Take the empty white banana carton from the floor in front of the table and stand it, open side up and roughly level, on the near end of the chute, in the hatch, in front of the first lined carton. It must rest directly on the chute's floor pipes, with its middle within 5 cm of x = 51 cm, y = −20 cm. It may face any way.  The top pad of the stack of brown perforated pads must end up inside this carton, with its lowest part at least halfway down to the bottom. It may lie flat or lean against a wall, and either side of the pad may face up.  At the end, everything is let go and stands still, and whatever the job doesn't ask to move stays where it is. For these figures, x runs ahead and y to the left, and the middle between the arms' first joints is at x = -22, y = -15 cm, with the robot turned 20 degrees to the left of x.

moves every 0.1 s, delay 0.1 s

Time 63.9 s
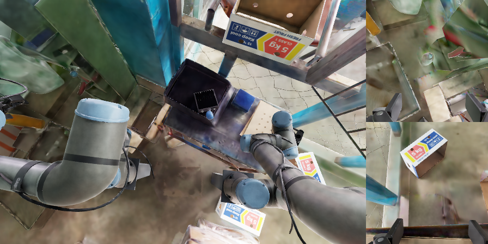C577 R634755280541588477451500413087 L326687307495594534575481564087

R502486499
R501489500
R498490501
R494490503
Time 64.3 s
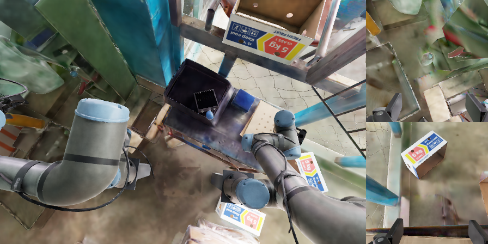C577 R634752280541588477451500413087 L326687307495594534575481564087

R491486504
R491488504
R491488504
R491487504
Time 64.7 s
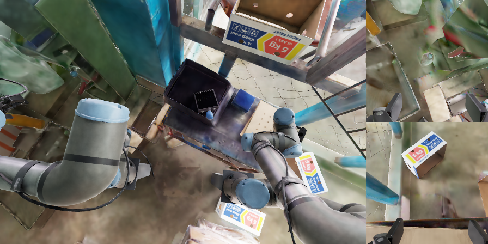C577 R631747282541588477451500413087 L326687307495594534575481564087

R491486504
R491487504
R491487504
R491487504
